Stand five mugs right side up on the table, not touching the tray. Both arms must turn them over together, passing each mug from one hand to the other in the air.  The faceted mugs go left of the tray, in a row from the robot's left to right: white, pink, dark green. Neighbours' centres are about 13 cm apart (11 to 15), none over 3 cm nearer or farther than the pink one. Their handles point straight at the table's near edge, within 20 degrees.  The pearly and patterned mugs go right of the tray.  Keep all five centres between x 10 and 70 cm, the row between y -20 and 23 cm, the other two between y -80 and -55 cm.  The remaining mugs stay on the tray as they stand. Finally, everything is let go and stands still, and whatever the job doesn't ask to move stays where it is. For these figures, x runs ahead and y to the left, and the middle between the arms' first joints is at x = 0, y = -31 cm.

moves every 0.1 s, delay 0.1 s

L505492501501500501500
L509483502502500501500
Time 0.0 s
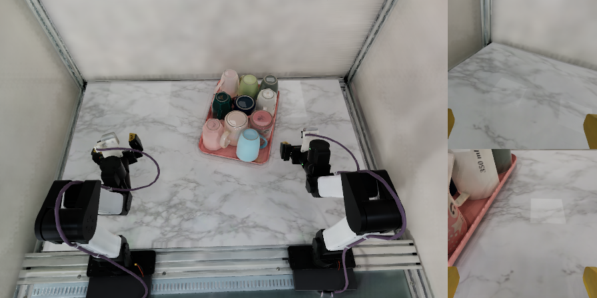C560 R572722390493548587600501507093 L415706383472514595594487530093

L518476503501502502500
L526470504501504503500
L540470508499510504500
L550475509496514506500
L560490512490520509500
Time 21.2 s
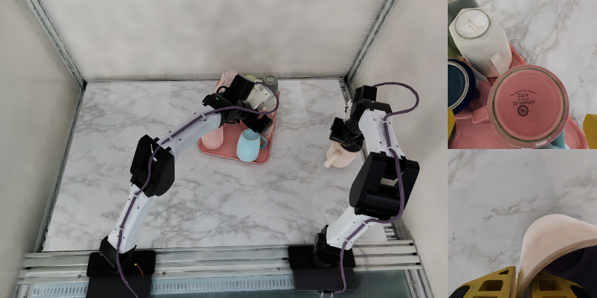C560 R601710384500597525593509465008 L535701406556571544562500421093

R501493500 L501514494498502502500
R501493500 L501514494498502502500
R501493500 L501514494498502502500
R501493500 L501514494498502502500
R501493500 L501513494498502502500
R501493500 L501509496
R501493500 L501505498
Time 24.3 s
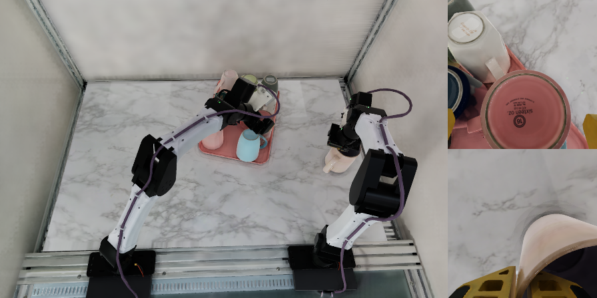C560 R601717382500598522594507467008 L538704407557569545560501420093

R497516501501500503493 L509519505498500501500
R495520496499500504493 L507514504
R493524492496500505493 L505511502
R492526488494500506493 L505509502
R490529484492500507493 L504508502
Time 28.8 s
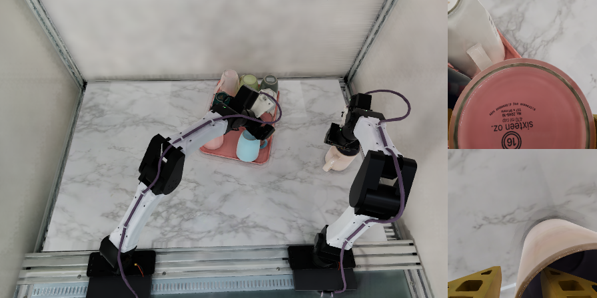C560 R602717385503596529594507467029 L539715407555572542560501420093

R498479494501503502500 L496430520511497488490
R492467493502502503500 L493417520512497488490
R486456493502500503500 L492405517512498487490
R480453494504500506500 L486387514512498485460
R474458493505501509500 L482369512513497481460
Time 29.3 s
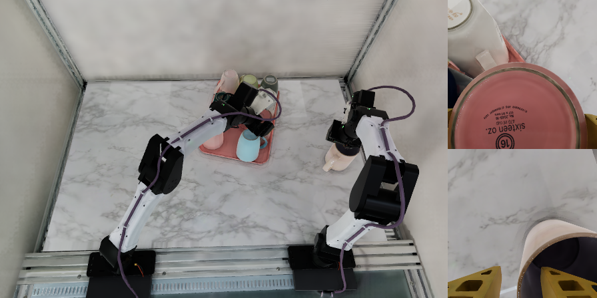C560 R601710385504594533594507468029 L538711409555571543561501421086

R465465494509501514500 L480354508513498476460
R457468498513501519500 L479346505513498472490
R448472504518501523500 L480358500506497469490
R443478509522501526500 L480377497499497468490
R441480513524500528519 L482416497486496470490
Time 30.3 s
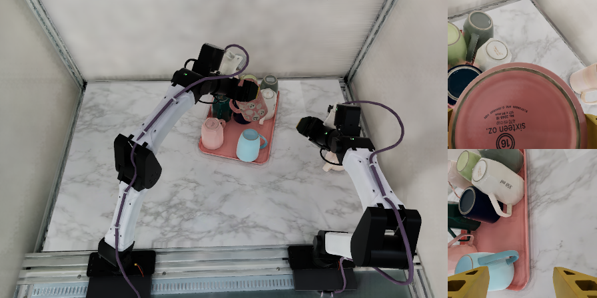C560 R569695386469565569580557482048 L522677412573558536566455439086

R446452506529497532500 L485448490470498469490
R450449504530498532500 L484450488469498469490
R451451502528497532500 L484457487468498471490
R453454499526496532500 L485462487467498472490
R458450496526495531500 L486455488470498472490
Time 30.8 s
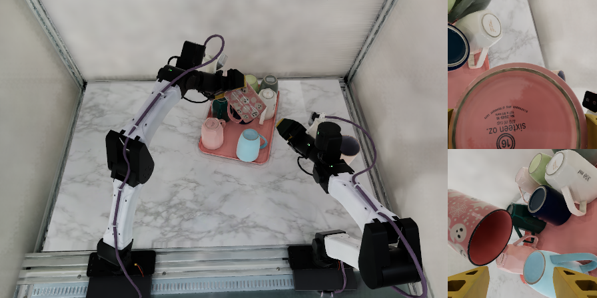C560 R548689385448531580555583504048 L515678411583552521556420476086

R462447493527495530500 L487446489473497471490
R469449492525496527500 L489442490479498473490
R475451491523497524500 L491440489483498474490
R485456493519499519500 L495440490491500478490
R492463495515500515500 L497442489496502481490
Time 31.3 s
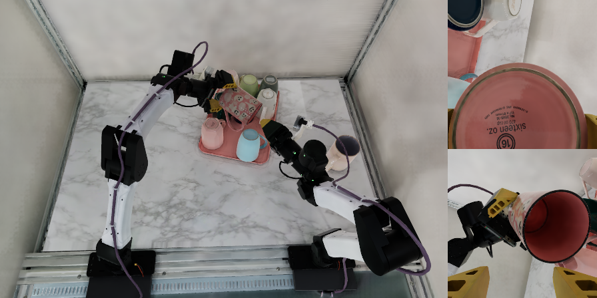C560 R532679381438495579528592527048 L511685411590543513540410519086

R498473497510500510500 L499440491502503484490
R500484499506500507500 L498440491505504486490
R500492499503500504500 L497440491507504487490
R499496500501499503500 L496441490508505488490
L496442490509505488490
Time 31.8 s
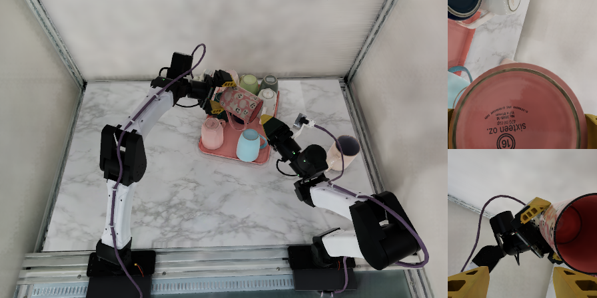C560 R532671380440481578520591537048 L511685411592538512534410528086

L496443490509505489490
L496443490509505489490
L495443490509504489490
L495443490509504489490
L495443490509504489490
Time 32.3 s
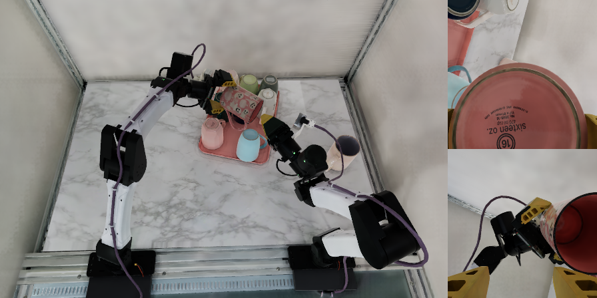C560 R532671380440481578518591537048 L511684411592538512534410528086

L495443491509505489490
L495442491509505489490
L496445491509505490490
L497449491509504491490
L498452492509504491490
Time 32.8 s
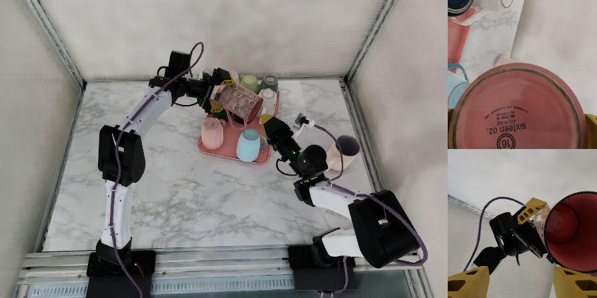C560 R532670380440480578517591537048 L511682411593536512532409527086

L498452492509504491490
L498453492508504492490
L498454491508504492490
L498454491508504492490
L498455491508504492490
L498455491507504492490
L498454491508504492490
L497454491508504492490
L497455491508504492490
L498454491508504492490
R502494507501500501500 L498454491508504492490
R503488513502500502500 L498455491508504492490
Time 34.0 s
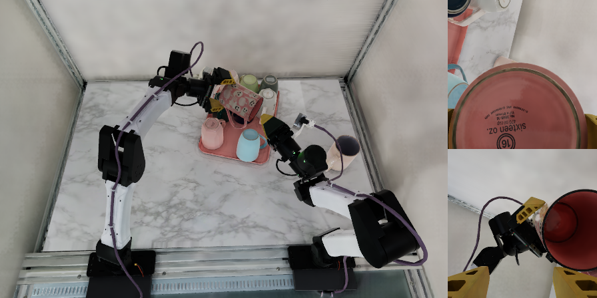C560 R531671380440480577518591537048 L511682411593536512532409526086

R501488524501499504500 L499471493505503494490
R500488531499498506500 L501487494502503497490
R494493534497498506500 L501487494502503497490
R488496532495498506500 L501484494502503496490
R485492528498499503500 L501484495502503496490
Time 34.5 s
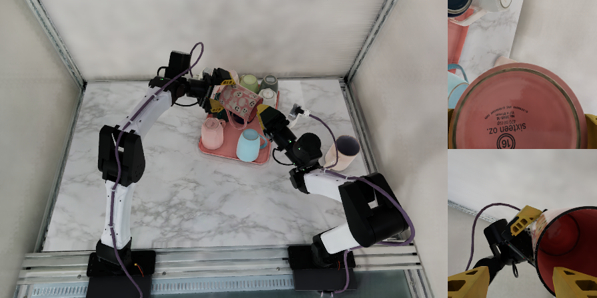C560 R529671390439481577514593534048 L511682411593536512532409527086

R485491525500500501500 L501484495502503496490
R487493519 L501483495502503496490
R491498515 L501483495502503496490
R497501511498502499500 L501483495502503496490
R500502508498503499500 L501483495502503496490
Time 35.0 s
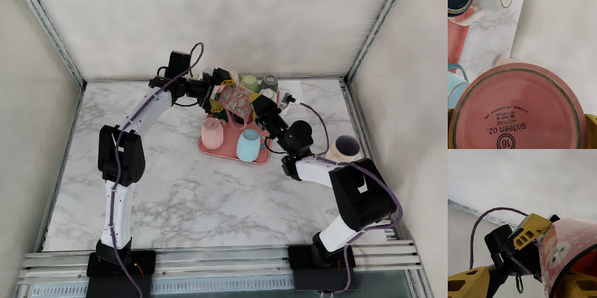C560 R523668397437479575510593535048 L511682411593536512532409527086

R502505504497502500460 L501483495502503496490
R503508502496502501460 L501483495502503497490
R503503501498501501472 L501485496503502498490
R503496498501501502493 L500488498
R503496498501501502494 L499488499
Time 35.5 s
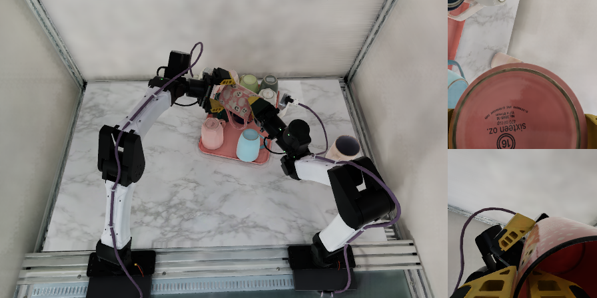C560 R523671398438483576512594531007 L511681410594534510530408527086

R503496498501501502494 L499488499
R503496498 L499488499
R503496498 L500488498
R503496498 L500488498
R503496498 L500488499
R503496499 L499488499
R503496499 L499488499
R502496500 L500488499
R502496500 L500488499
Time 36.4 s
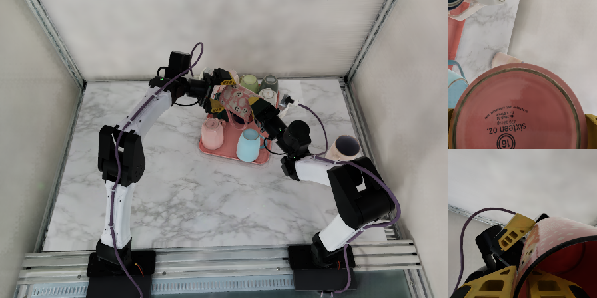C560 R523671398438482576512594531007 L511681410594534510530408526086

R502496500 L500488499
R502496500 L500488499
R502496500 L500488499
R502496500 L500488499
R502496500 L499488499
R502496500 L499488499
R502496500 L500488499
R502495500 L500488499
R502496500 L500488499
R502496500 L499488499503500499490
R501496500 L499488500
R501496500 L500488499
R501496500 L500488499503500499490
R504473496508501504494 L498503501499498502514
R506451492516501507494 L496519503496497505506
R505452492516501507494 L496518503496497505508
R504452492517501505494 L497520503496497505500
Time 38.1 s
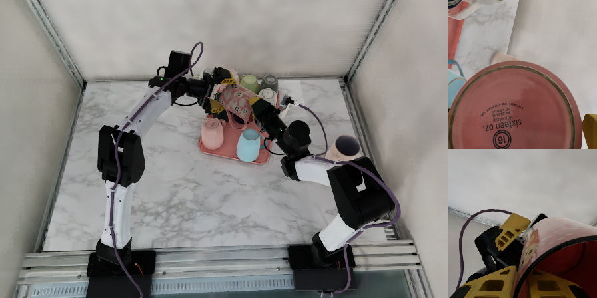C560 R523671398438482577510595530007 L511680409594534510530408526091

R504454492517501504494 L497522503496497505500
R504455492517501503494 L497522503495497505500
R503455492517501503494 L497522503495497505500
R503455492517501503494 L497522503495497505500
R511455486517501502494 L495534504493498507500
R519454480517501501494 L493546506491498508500
R523449481516502498494 L485539506492498507500
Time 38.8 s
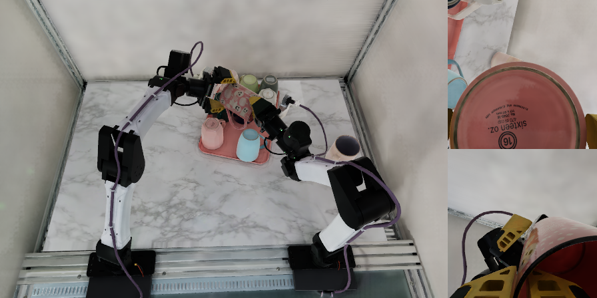C560 R524670397439481577508595530007 L511680409594534510530408526093

R525444487515503495494 L478534507492497506500
R526452499508506489494 L468531510490494505500
R532457508503511483494 L459529513489491504500
R530474521494511476494 L452524508489490501500
R523495530485510470494 L450518500489490499500
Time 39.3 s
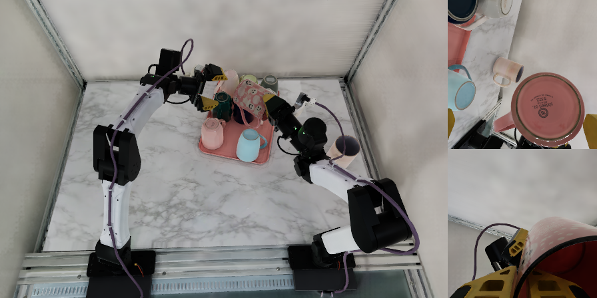C560 R534664396443489581517595526007 L502681413593534514530409528093

R523511527480508467494 L449507492491488496500
R525522519476507465494 L448498489493487494500
R529529510474505464494 L447496485494485493500
R531532504474504464494 L446495486494484492500
R533536496473501464494 L447495486494485492500
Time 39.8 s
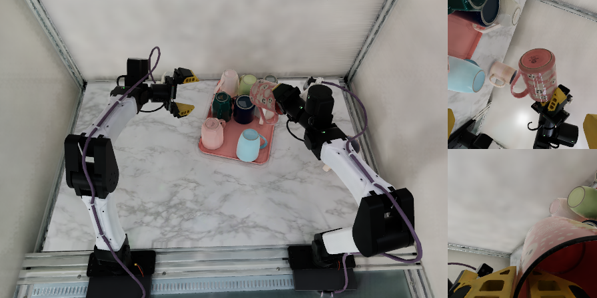C560 R543669405456530585550586496007 L481678407592530527519409537093

R535538489472499464494 L448492488495485491500
R537539480470496465494 L454492489495487491500
R538538474470495466494 L459494489495489491500
R538540465467492467494 L467497492495491493500
R537543458465490467494 L473501493495493494500
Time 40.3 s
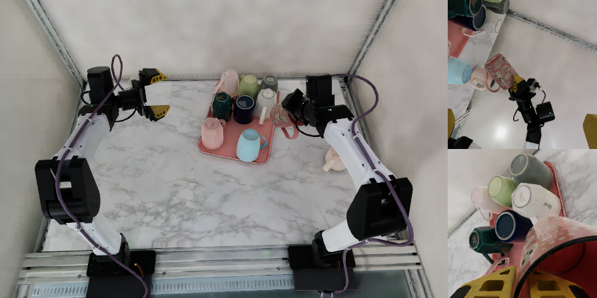C560 R556684401478571567577555467007 L462668401588519543502407537093

R534547453464488470494 L481504495495495495500
R531550449464488473494 L487507497495497496500
R525542455470488479494 L492512500494498497500
R520533464476489483494 L495517501493498498500
R513524472482490488494 L496520502493498499500
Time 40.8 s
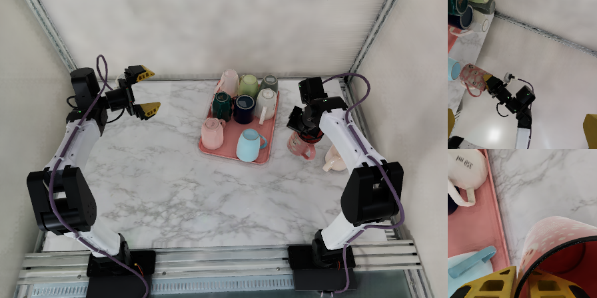C560 R566701390498593538590518461007 L456661398588514546496406534093

R509522476485491491494 L496521503493498499500
R506518477486492493494 L496521503493497499500
R506514479487493494494 L495521503493497499500
R506510481488494495494 L495522503493497499500
R506509481489494495494 L495522503493497499500
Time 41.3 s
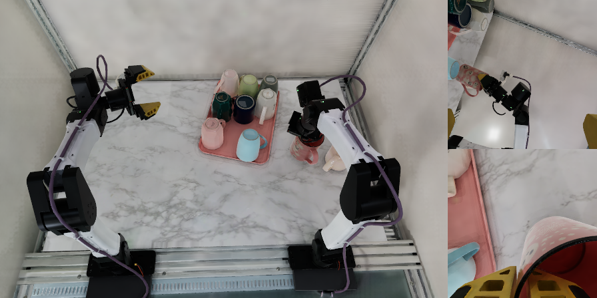C560 R567705388502594533592511462007 L456661398588513546496406534093

R505509481489494495494 L495522503492497500500
R505509481489494495494 L495521503492497500500
R505509481489494495494 L495521503492497500500
R506509481489494495494 L496521503492497500500
R506509481489494495494 L495521503492497500500
R506509481489494495494 L495521503492497500500
R505509481489494495494 L495521503492497500500
R505509481489494495494 L495521503492497500500
R505508482489495495494 L495521503492497500500
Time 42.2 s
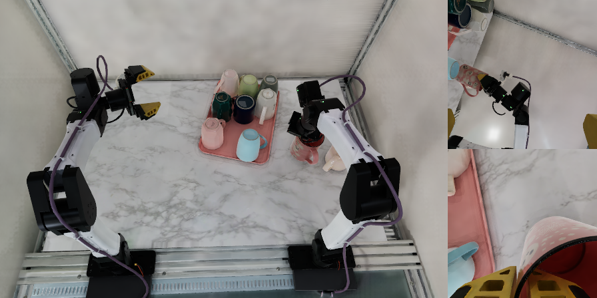C560 R567705388502594533592511463007 L456661398588513546496406534093

R505508482489495496494 L496521503493498500500
R505507482490495496494 L497519503493498500500
R504506483490496496494 L498515503495498500500
R504505483491496497494 L498513504496498500500
R504505483491496497494 L498513504496498500500
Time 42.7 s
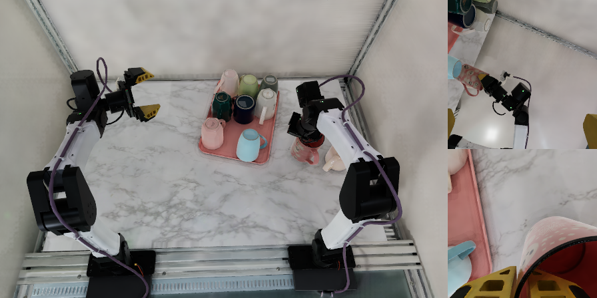C560 R568706388503595532593509464007 L456663398588514546495407536093

R504505483491496497494 L498511504496498500500
R504505483491496497494 L498511504496498500500
R504505483491496497494 L498511504496498500500
R503505483491496497494 L498511504496498500500
R504505483491496497494 L498511504496498500500
R504505483491496497494 L498510504497498500500
R504505483491496497494 L498508504497498500500
R503505483491496497494 L499507504
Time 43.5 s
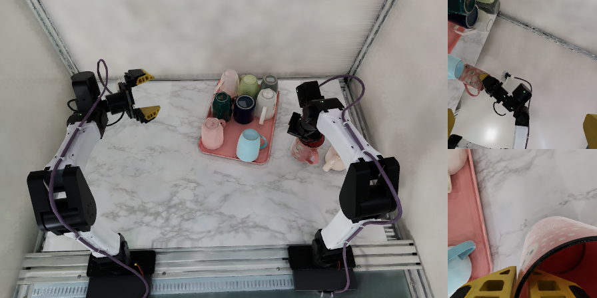C560 R568706388503595532593509464007 L456665398587514547495408538093

R504505483491496497494 L499505504
R503505484491496497494 L499505504
R503505485492497497494 L499505503
R503504486492497497494 L499505503
R503504486492497497494 L499505503
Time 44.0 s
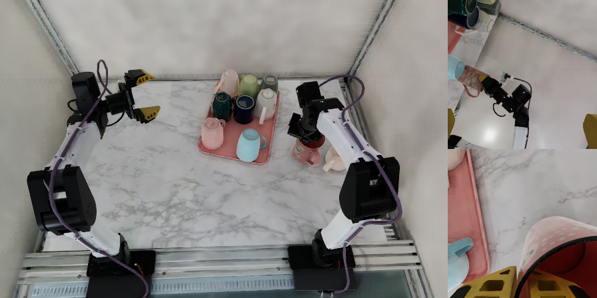C560 R568706387503595531593508465007 L455665398587515547495408538093

R504504486492498497494 L499505503
R504504487493498497494 L500505503
R503504487493498497494 L500505503
R503504487493498498494 L500505503
R503504487493498498494 L500504503
R504504487493498498494 L500504502
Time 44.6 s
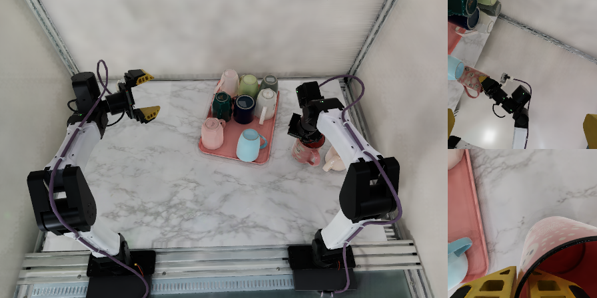C560 R568706386503595530593508465007 L455665398587515548494408539093

R503504487493498498494 L500504502
R503504487493498498494 L500504502
R502504487493498498494 L500504502
R502504487493498498494 L500504502
R502504487493498498494 L500504502
R503504487493498498494 L500503502
R503504487493498498494
R503504488493498498494
R502503489494498498494
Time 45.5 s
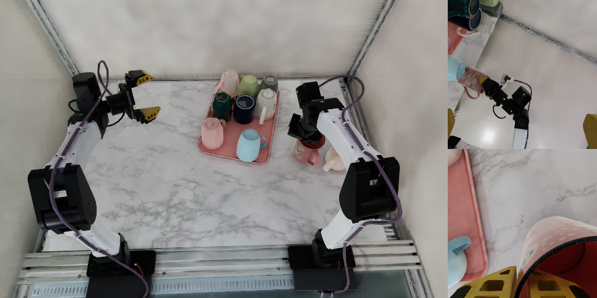C560 R568706386503596529594507465007 L455666399587515548494408540093

R502503490494498498494
R502503490494498498494
R502503490494498498494
R502502490494498498494
R502502491495498498494
R503510490492498498494
R503519489490498497494
R504524485488497497494
R505525482488497497494
R506522481490497497494
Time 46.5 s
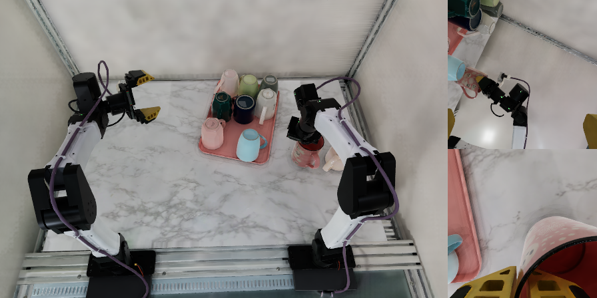C560 R568711385504597524594504466007 L455667399587515548494409540093

R505520483492497497494
R505517487494498498494
R504514491495498498494
R504512494496498498494
R504512495496498498494
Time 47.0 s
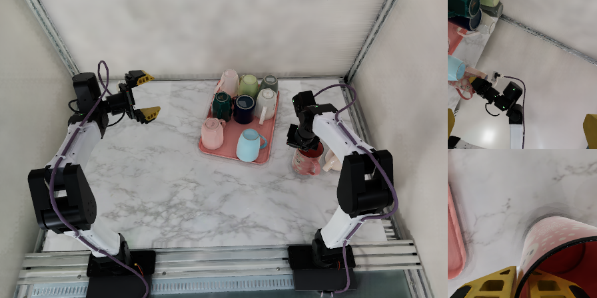C560 R569717381505598519595501467007 L455667399587515548494409540093

R503514493496499498494
R503516493496499499494
R503519490494499499494
R502522487492499500494
R501525485491499500494
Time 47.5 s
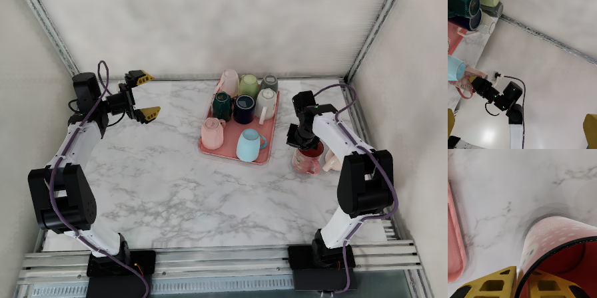C560 R569717382506598520595501468007 L455667399587515548494409540093

R501527483490499500494
R501527483490499500494
R501527483490499500494
R500520485492500501524
R500513486494501501524
R496504486494498501518
R491491490495496501500
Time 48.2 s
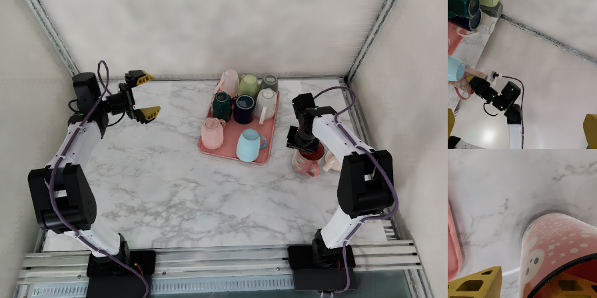C560 R569718381506598519595501468029 L455666399587515548494408540093

R489479489495495502500
R487468489496495504500
R486468491494491504500
R485471495493487504500
R485475511497481505540
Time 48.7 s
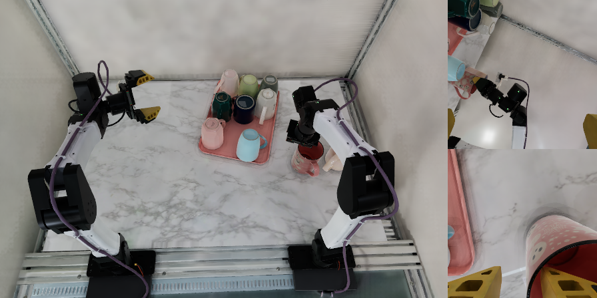C560 R568710383505598522596502471029 L455666399587515548494408540093

R485482524500477505540
R483498530500471505540
R479507533500467505525
R478508537502464506515
R476505544506463507500
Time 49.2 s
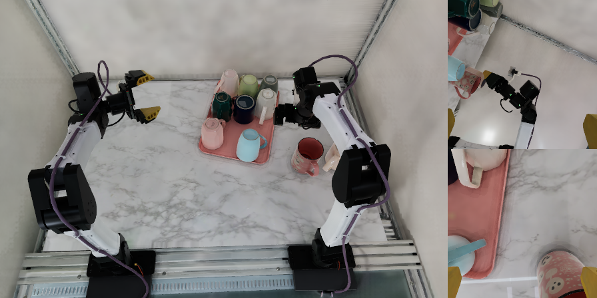C560 R562703398495595530600505499091 L455666399587515548494408540093

R475503545507462508500
R475504543507461508500
R475501545509462507500
R475499546510463507500
R477499541510467506500
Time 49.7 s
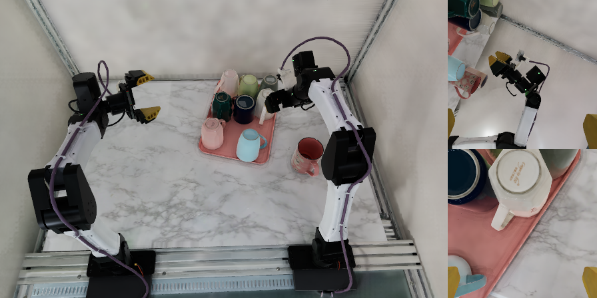C560 R555702419478590537591506540092 L455666399587515548494408540093

R478503534509470506500
R482509520505476505500
R485511514503482504500
R490511505501488503500
R493508502501492503500
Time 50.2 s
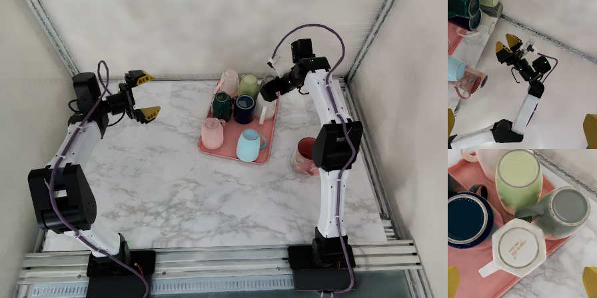C560 R549700434466583544577498564092 L455666399587515548494408540093

R494507499500494504500
R494507499499495505500
R494508496497496505500
R494507496497496505500
R495507495497496505500
